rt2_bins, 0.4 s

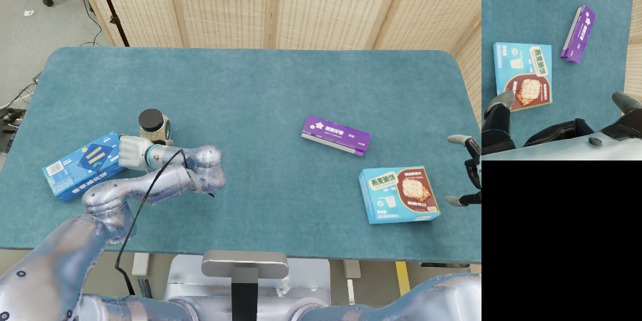R 308 -400 252, 52 35 -78, 82 7 57, 104, tips 1 72 132, -8 165 132, -17 81 89, -32 82 77, -48 76 69. L 455 276 71, 81 -12 -57, 10 99 -6, 103, tips 15 68 137, 25 162 139, 39 79 103, 47 79 80, 66 76 77. Camera 7 -4 849, 46 3 -89, 4 -100 -1

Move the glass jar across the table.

0 128 128 128 128 128 128 0 128 128 128 128 128 128 128 128 128 128 128 128 128 128 128 143 130 118 130 128 128 0 128 128 128 128 128 128 128 128 128 128 128 128 128 128 128
